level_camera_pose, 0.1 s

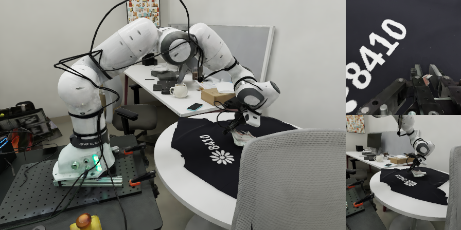R 279 531 951, -45 82 35, 64 2 77, 18. Camera 576, 0 41 91, 100 0 0
R570633488455582535564502577018

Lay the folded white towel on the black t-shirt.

R567636490453578540565501576000
